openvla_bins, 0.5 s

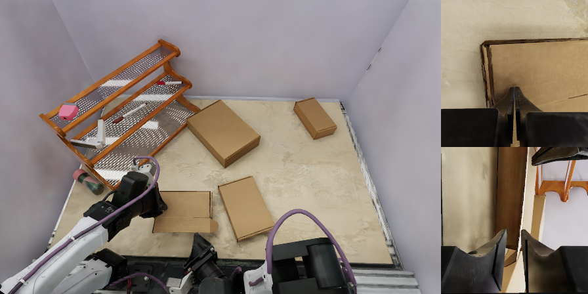R -75 289 771, -66 -44 61, -6 -78 -62, 21. L -188 195 822, 30 -2 96, 94 -19 -29, 0. Camera 856, 0 -56 -83

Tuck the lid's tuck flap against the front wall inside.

137 132 121 115 143 78 50 128 127 127 128 128 129 0
